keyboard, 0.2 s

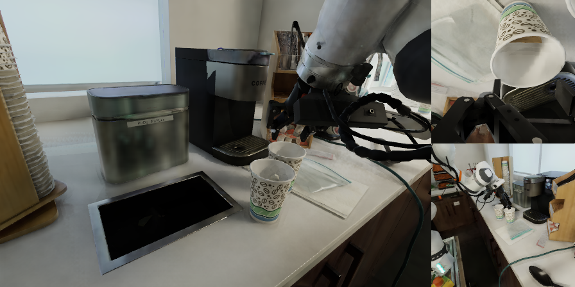R 182 176 458, 0 87 49, -100 -1 0, 65. Camera 321, 2 41 91, 100 -5 0

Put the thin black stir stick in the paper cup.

> d22 r16 w10 k2 q5 l1 x40
